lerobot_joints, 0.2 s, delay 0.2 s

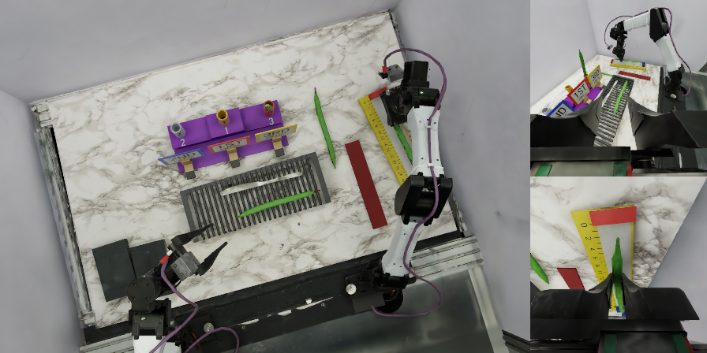R joints -20 135 119 -63 -4 -25, 443 -468 50, 20 1 -98, 9 -100 1, 17. L joints -17 53 40 14 51 -1, 245 96 297, 39 -92 0, -92 -39 0, 49. Camera 236 -21 1342, 11 -3 -99, -27 -96 0
{"right_j1.pos": -19.9, "right_j2.pos": 134.7, "right_j3.pos": 118.6, "right_j4.pos": -63.2, "right_j5.pos": -4.0, "right_j6.pos": -25.4, "right_grip.pos": 19, "left_j1.pos": -16.7, "left_j2.pos": 53.0, "left_j3.pos": 39.6, "left_j4.pos": 14.3, "left_j5.pos": 51.1, "left_j6.pos": -1.1, "left_grip.pos": 55}

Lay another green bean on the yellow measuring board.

{"right_j1.pos": -19.9, "right_j2.pos": 135.1, "right_j3.pos": 115.3, "right_j4.pos": -59.8, "right_j5.pos": -4.0, "right_j6.pos": -25.5, "right_grip.pos": 36, "left_j1.pos": -16.7, "left_j2.pos": 53.0, "left_j3.pos": 39.6, "left_j4.pos": 14.3, "left_j5.pos": 51.1, "left_j6.pos": -1.1, "left_grip.pos": 56}
